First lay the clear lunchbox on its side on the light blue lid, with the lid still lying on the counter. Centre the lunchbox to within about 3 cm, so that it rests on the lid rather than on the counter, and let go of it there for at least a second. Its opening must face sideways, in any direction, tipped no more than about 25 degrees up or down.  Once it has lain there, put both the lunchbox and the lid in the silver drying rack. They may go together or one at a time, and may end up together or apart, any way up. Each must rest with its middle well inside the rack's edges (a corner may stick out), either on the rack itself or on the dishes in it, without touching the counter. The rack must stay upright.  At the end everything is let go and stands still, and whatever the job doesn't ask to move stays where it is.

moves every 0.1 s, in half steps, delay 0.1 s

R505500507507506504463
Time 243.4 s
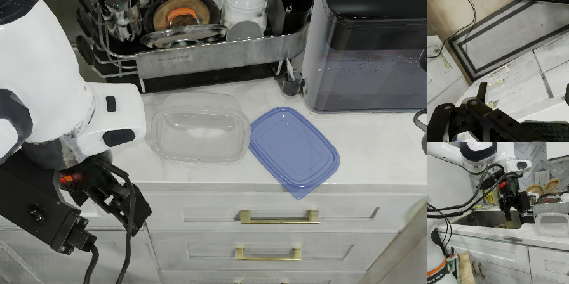C560 R466663316514598486417519552087e363572254

R510500515514510508463
R521500525526520512465
R531498535534526516476
R539498542538528518487
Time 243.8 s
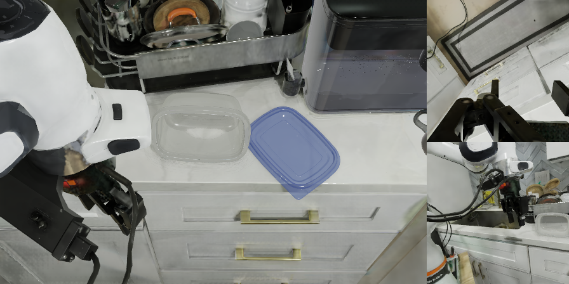C560 R466664317509599493419512558059e364572254

R543498546540528519500
R544498549540528519500
R546496550540528519500
R547496548540528519500
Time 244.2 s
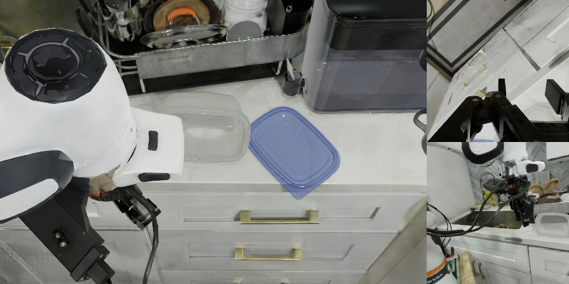C560 R470664322499599512429491570050e369571256

R547496548539528517500
R546496545539528517500
R546496545539528517500
R546494545539528517500
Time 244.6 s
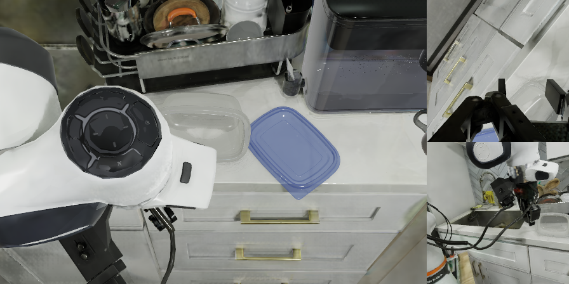C560 R475664328493594533443469576050e375571257

R547494544539528517500
R547496544539528517500
R548496542539528517500
R550496543539528517500
